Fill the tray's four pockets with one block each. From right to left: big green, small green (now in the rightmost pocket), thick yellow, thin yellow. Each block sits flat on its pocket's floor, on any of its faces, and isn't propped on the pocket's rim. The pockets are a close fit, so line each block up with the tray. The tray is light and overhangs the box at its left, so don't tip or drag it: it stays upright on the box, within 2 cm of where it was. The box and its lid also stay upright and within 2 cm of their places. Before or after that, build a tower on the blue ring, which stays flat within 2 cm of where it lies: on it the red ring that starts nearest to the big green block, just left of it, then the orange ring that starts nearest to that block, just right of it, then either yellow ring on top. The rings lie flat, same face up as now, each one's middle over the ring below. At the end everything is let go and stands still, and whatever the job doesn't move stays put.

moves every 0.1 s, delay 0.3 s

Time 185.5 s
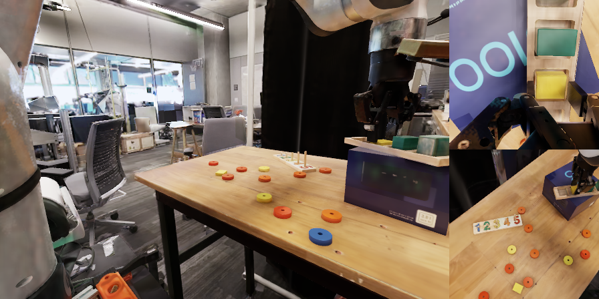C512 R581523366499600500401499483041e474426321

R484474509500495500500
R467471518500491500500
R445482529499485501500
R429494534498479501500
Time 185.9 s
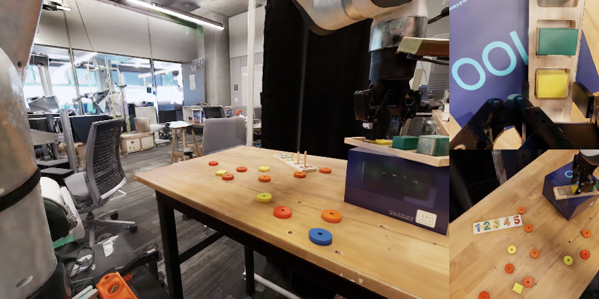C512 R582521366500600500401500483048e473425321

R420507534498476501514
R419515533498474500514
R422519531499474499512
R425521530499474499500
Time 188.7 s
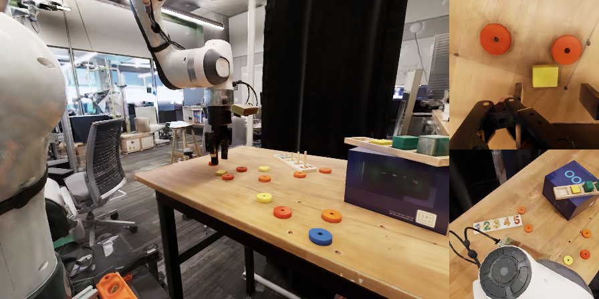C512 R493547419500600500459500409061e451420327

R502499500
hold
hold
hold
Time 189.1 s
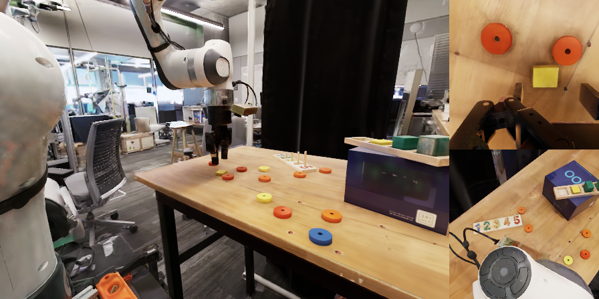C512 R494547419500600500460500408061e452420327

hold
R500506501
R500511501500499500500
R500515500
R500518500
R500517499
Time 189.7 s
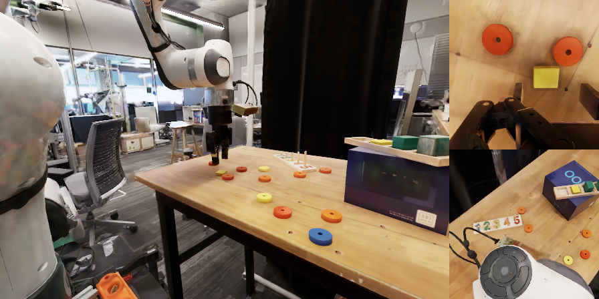C512 R494547419500600500460500408061e452420327

R500516499
R500514498
R499513498
R499509498
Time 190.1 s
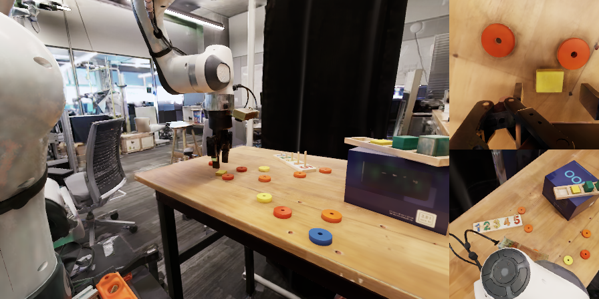C512 R494551420500600500461500408061e453421329

R499507498
R499505498
R499504498
R499503497
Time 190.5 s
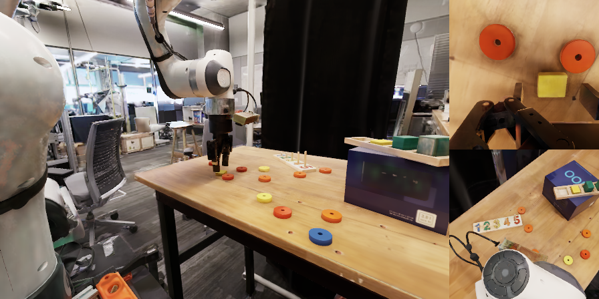C512 R494553420500600500461500408061e453422330

R499503497
R499503498
R500503498
R500502499500500500460
R500502499500500500460
R500501500500500500460
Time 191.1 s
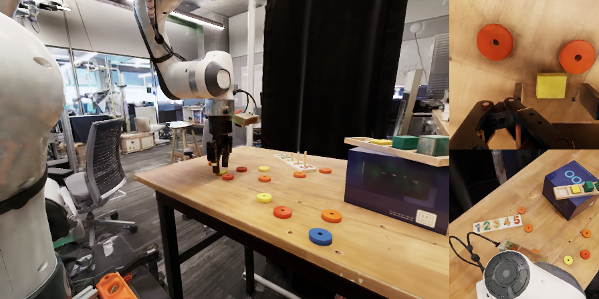C512 R494554420500600500461500408061e454422330

R500501500500500500460
R500501500500500500460
R500501500500500500468
R500501500500500500469
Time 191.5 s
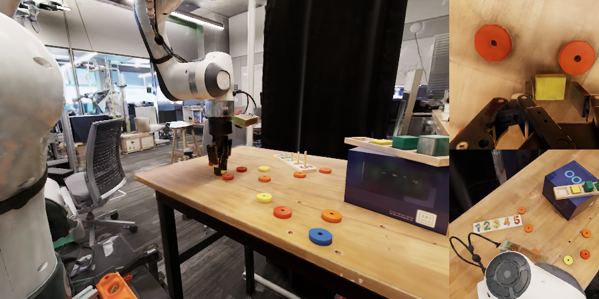C512 R494555419500600500461500408037e454422331

R500501500500500500469
R501490500500500500469
R501479500
R510456502500502500490
R518435503500505500490
R535423502499510500490
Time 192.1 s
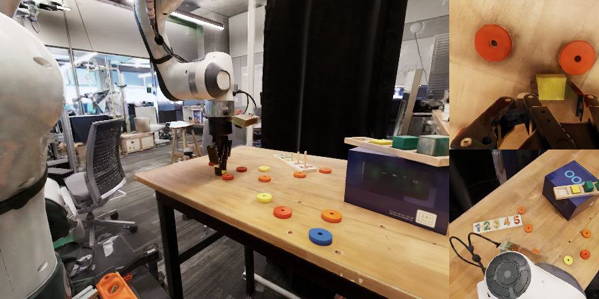C512 R494555419500600500461500408031e454422330

R550419500499515501490
R564428497499520501490
R572439495499523501490
R577453491499526502490
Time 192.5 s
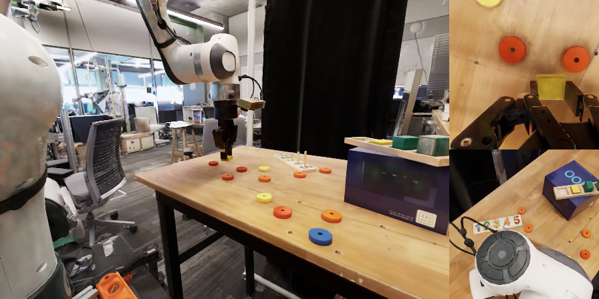C512 R501540422501600502457502410031e453420326

R579462489499527502490
R580471485499527503490
R579476482499528503490
R577481474500528503490
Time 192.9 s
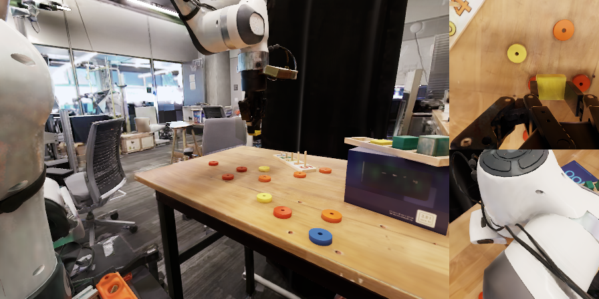C512 R527520418504600503436505423031e457420323

R574484469501528503490
R567488459501528503490
R561491452501528503490
R549494450501526503490
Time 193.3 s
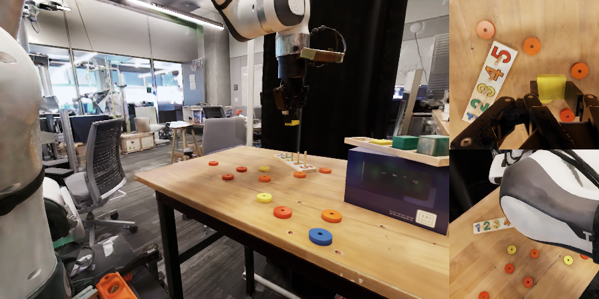C512 R550515409505600503420506440031e463423325

R541495451501525503490
R530497457501522504490
R523500462501519504490
R514507473500514505490
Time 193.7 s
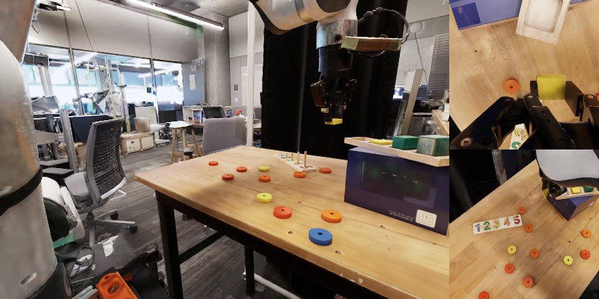C512 R573514390507600502407507465031e469425324

R507513482500511506490
R500514494500507506490
R496513501499505506490
R494507506500504505490
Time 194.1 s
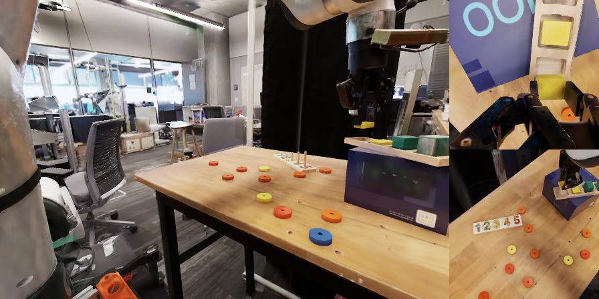C512 R580515378506600501403506478031e472425322

R494501507500503504490
R495496507501503503490
R495493507501503503490
R495493508501503503490
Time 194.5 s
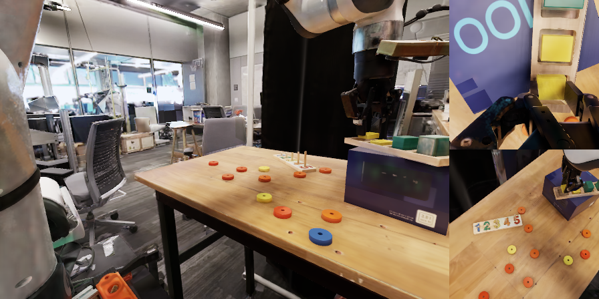C512 R580521376503600499402503481031e474427323

R495493507501503503490
R496497506500502503490
R497501504
R498506502
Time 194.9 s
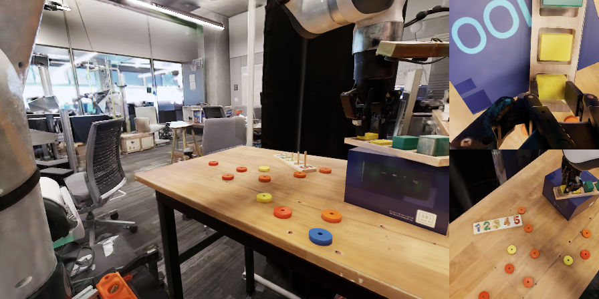C512 R580520376502600500402502482031e474427323

R499509501
R499509500
R500509500
R500506500
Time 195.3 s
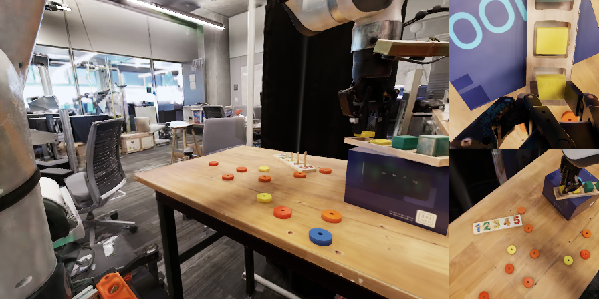C512 R579520377500600500401500483031e475427323

R500504500
R501503500
R501502500
hold
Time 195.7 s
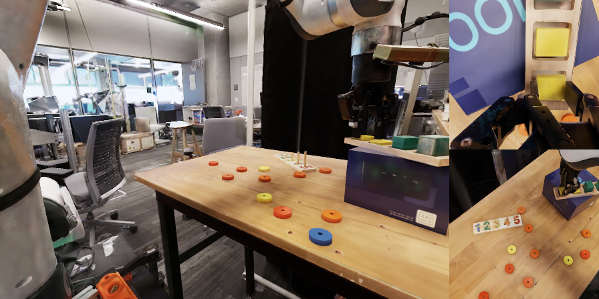C512 R579522377499600499401499483031e475428324

hold
hold
hold
hold
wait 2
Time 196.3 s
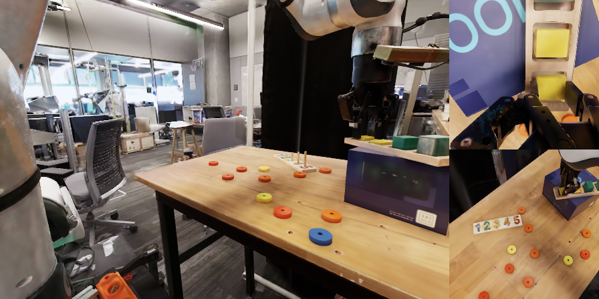C512 R579522377499600499401499484031e475428324

hold
hold
hold
hold
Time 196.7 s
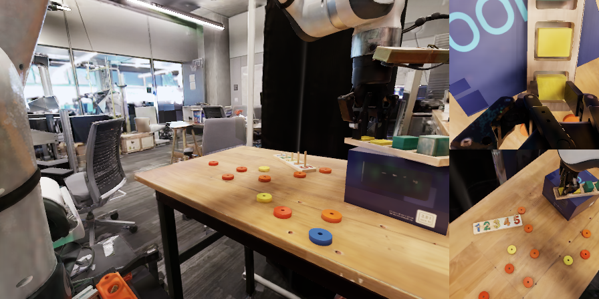C512 R579523378500600500401500484031e475428324

R498498500500500501516
R498497500500500501516
R498496500500500501516
R498496500500500501510
R498485500
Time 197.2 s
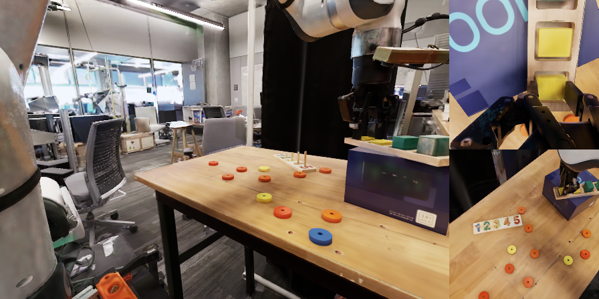C512 R579523378500600500401500484033e475428324

R498475500
R481472513
R462473525
R442489539
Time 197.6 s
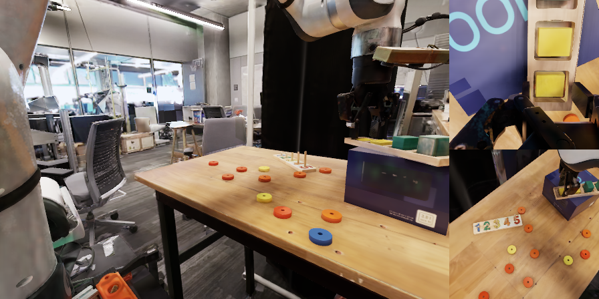C512 R579522378500600500401500484046e475428324

R428504545
R423518545497499501520
R425526543497499499520
R429530541498500498517
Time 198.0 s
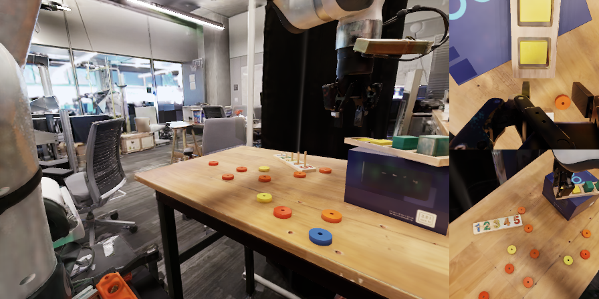C512 R571517387500600502401500484046e471426324

R431531540498500498509
R434531538
R437530538
R443528536
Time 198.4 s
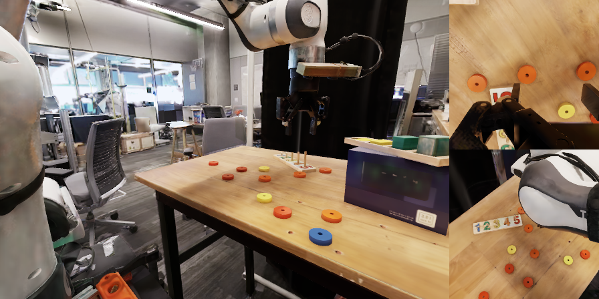C512 R548526404498600501401498483066e464423326

R449527534
R458526530
R466525527
R474522522
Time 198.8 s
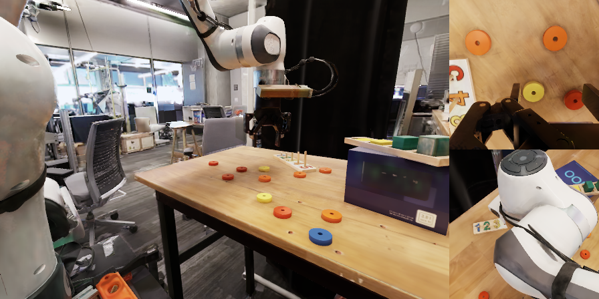C512 R527536417498600501401498483066e460423330

R480518519
R487513514
R492509511
R498505507
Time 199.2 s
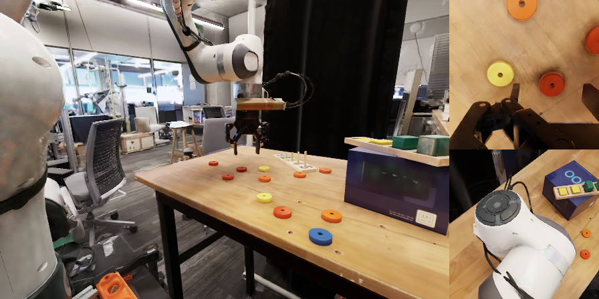C512 R514544425498600501401498483066e458425334

R502502504
R504500502
R505499502
R505499502
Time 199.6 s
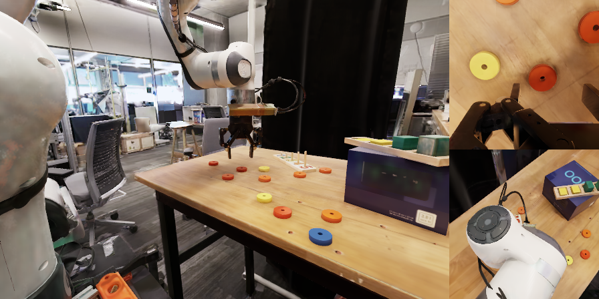C512 R510547428498600500401498484066e457426336

R504499503
R503499503
R503500502
R502500501
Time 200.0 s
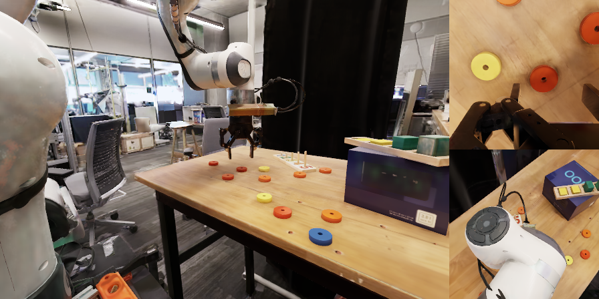C512 R510547428499600500401499483066e458426336

hold
hold
hold
hold
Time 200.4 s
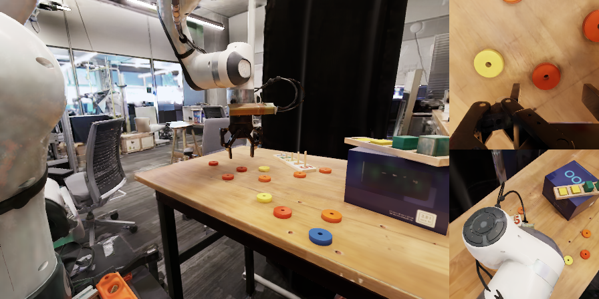C512 R511547429500600500401500483066e458426336

hold
hold
hold
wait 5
R500506499
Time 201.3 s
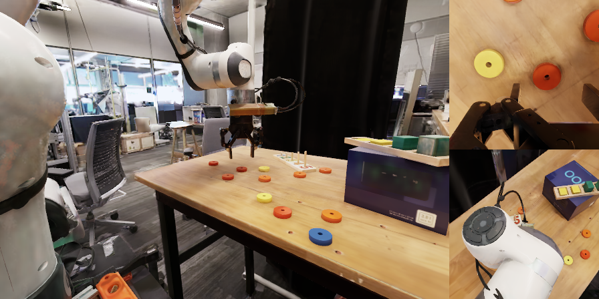C512 R511547429500600499401500483066e458427337

R499511499
R499512499
R500515499
R500515500
R501515501
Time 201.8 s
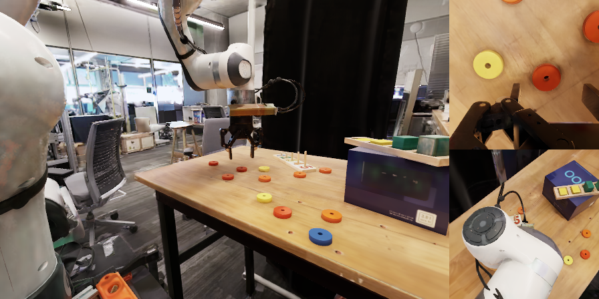C512 R511548428500600499401499483066e458427337

R501514503
R502512503503500499500
R502512503503500499500
R501512503503500499500
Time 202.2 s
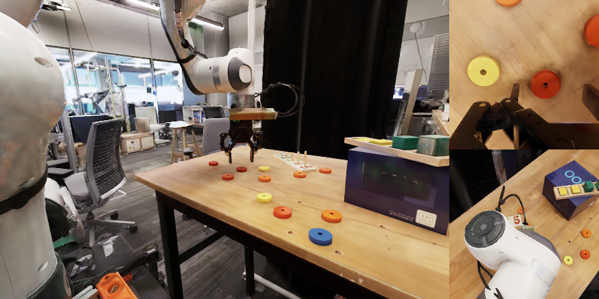C512 R510551427499600497401498483066e459428338

R501510503503500499500
R501508503503500499500
R501506503503500499500
R501504503503500499500
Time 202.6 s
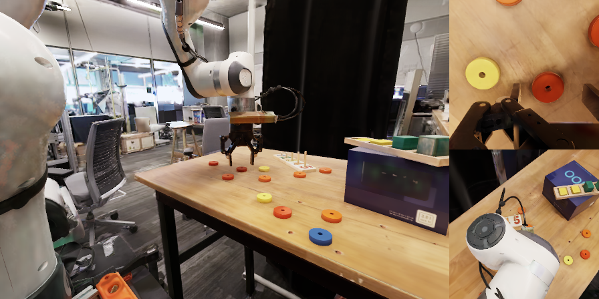C512 R511553427499600497401499483066e459429339

R500504501
R499503500
hold
hold
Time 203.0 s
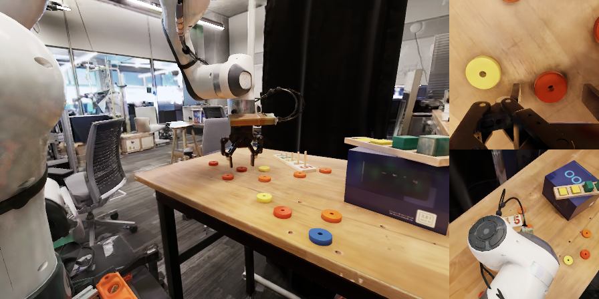C512 R511555428500600498401500483066e460429340

R499499500501500501460
R499499500500500501460
R499499500500500501460
R499499500500500500460
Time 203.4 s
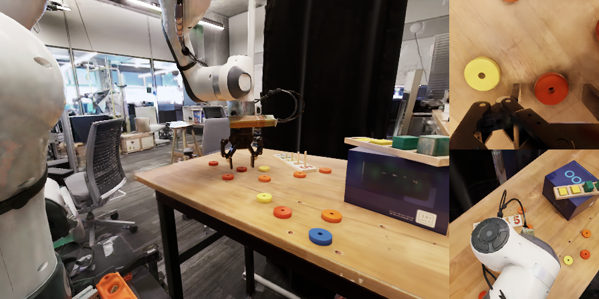C512 R511556428500600499401500483065e460429340

R499499500500500500460
R499499500500499500463
R499499500500499500464
R499499500500500500464
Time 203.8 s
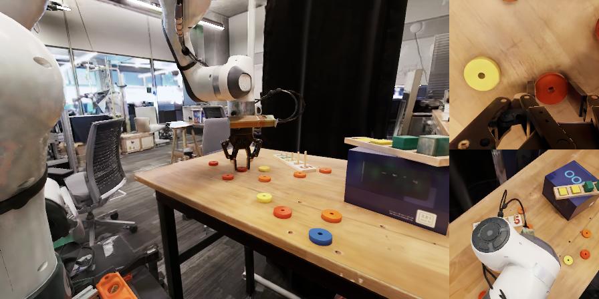C512 R511556428500600500401500484036e460429340

R500491496
R501483492
R507477472
R512474451
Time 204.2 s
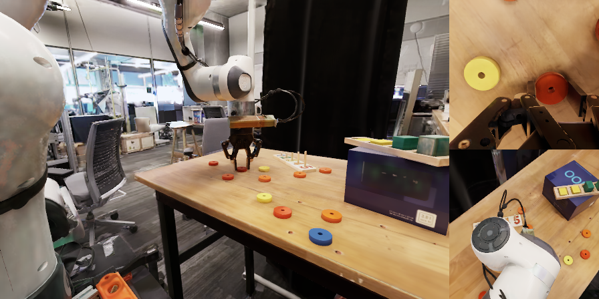C512 R511556428500600500401500483036e460429339

R517475428
R519477413
R518480407
R516483406
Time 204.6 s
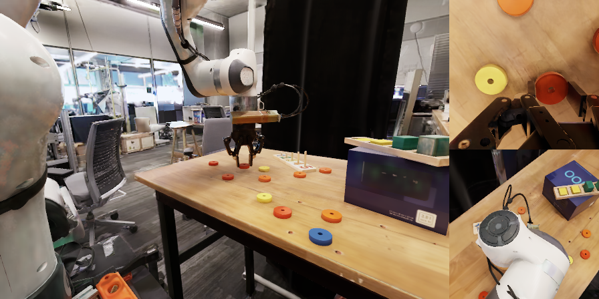C512 R514551423500600501401501484036e459426335

R515486407
R515489409
R517492410
R518494411501498497490
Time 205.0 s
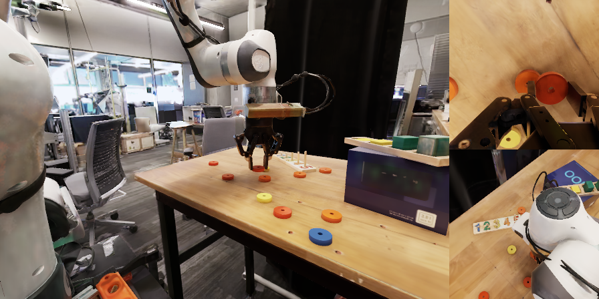C512 R522546394499600499401498485036e456419319

R518497414501498497490
R518499417500498497490
R517502425500499497490
R516504432
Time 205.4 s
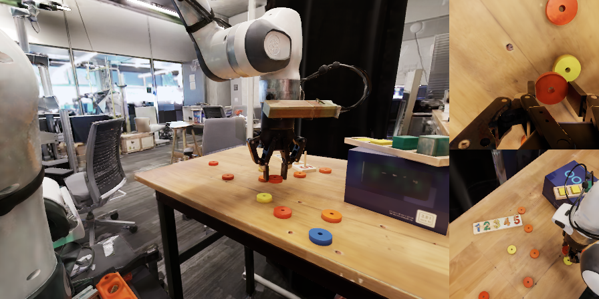C512 R528545371498600500401498485036e452415308

R515506442
R514508449
R512508459
R511508465
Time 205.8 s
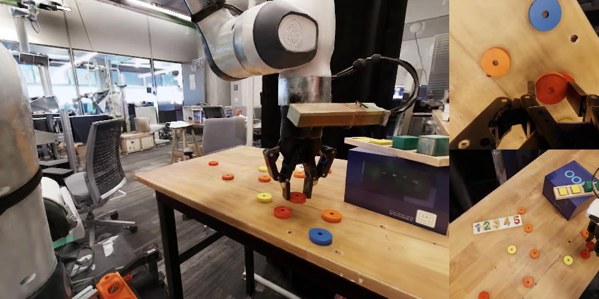C512 R533547349499600500401499485036e450414300

R509507475
R508506481
R507504488
R507502491
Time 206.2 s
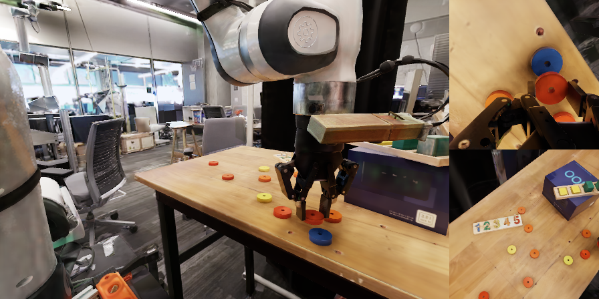C512 R535550337499600501401499485036e450414297

R507501493
R507500494
R507500494
R507501494
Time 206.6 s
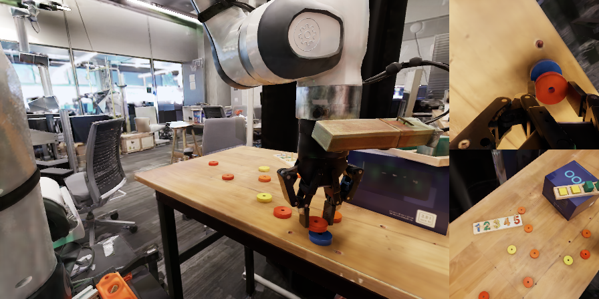C512 R535551334499600502401500484036e450414297

R505502494
R503504496499499500490
R500505498
R499506499499500501490
R499505500
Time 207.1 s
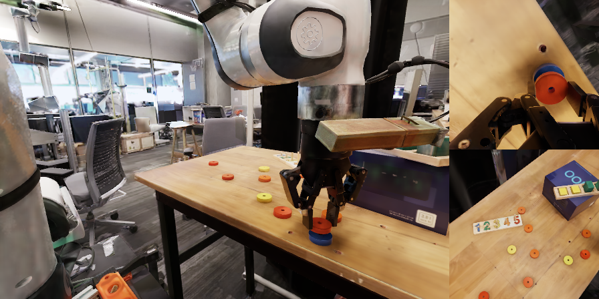C512 R537551333501600501401501484036e450414297

R500503500
R500502501
hold
hold
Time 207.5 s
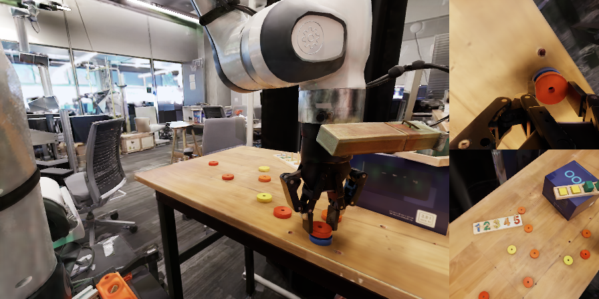C512 R536553332500600500401500483036e451414297

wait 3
R501499501500500501516
R501497501500500501516
R501497501500500500516
R501497501500500500511
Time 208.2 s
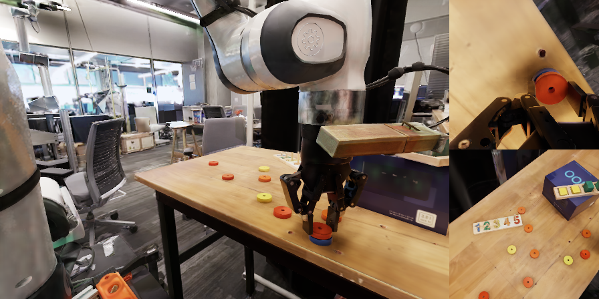C512 R536553332500600500401500483036e451414298

R500488503
R500478505
R497472525
R492468545
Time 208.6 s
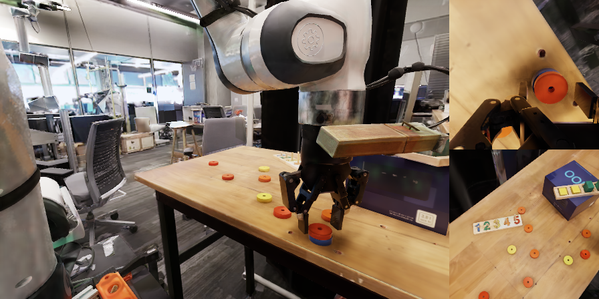C512 R536553332500600500401500483052e451414298

R486472567
R483477580
R482485585499501503514
R484491587499502503514
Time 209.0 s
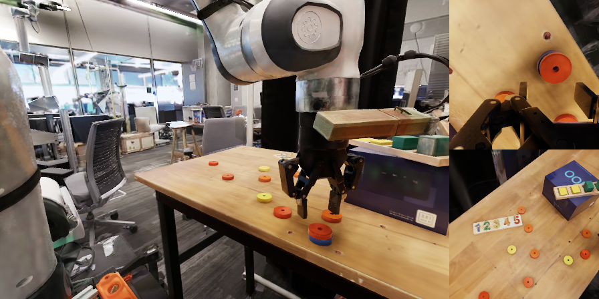C512 R537548339502600501402502483052e450414297

R487497585499502504512
R489501583498503504500
R490504576498503504500
R491506571498502503500
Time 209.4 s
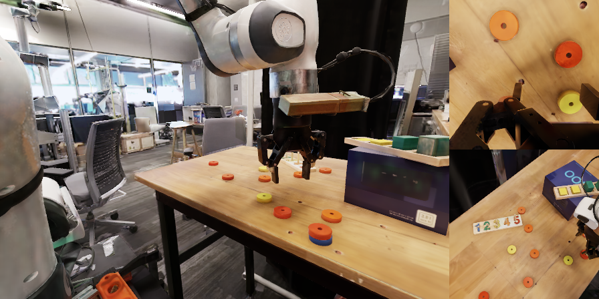C512 R532542364503600502402503481064e450414303

R492507562498502503500
R492507555498502503500
R493507546498503504500
R493507539498503504500
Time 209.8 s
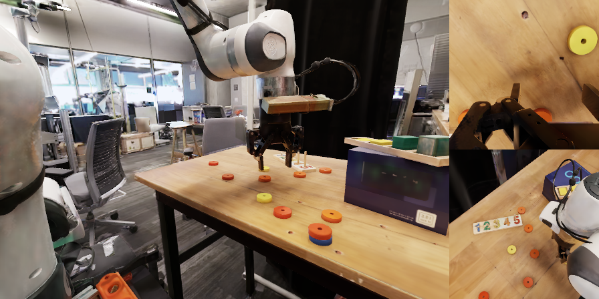C512 R529543386503600502402503481066e454417314

R494505529498502504500
R494504522498502503500
R494502514498502503500
R494500509498502503500
